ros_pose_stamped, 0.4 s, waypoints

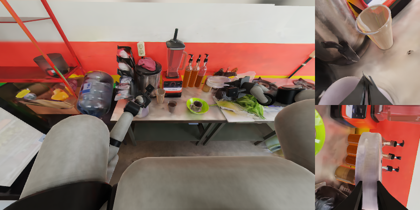R 548 -347 309, 84 38 -38, 35 16 92, 17. L 599 118 165, 79 -32 -53, -56 -74 -38, 3. Base. Camera 66 60 636, 70 -1 -71, -1 -100 1
right_pose: {position: {x: 0.5477, y: -0.3469, z: 0.3089}, orientation: {x: 0.453, y: 0.698, z: 0.465, w: 0.301}}
right_gripper: {position: 0.0171}
left_pose: {position: {x: 0.5992, y: 0.1177, z: 0.1651}, orientation: {x: -0.795, y: 0.362, z: -0.486, w: 0.017}}
left_gripper: {position: 0.0029}
base: {forward: 0.0000, left: 0.0000, turn_left: 0.000}

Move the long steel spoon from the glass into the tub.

right_pose: {position: {x: 0.5477, y: -0.3468, z: 0.3089}, orientation: {x: 0.453, y: 0.698, z: 0.466, w: 0.301}}
right_gripper: {position: 0.0000}
left_pose: {position: {x: 0.5987, y: 0.1170, z: 0.1614}, orientation: {x: -0.795, y: 0.362, z: -0.486, w: 0.018}}
left_gripper: {position: 0.0000}
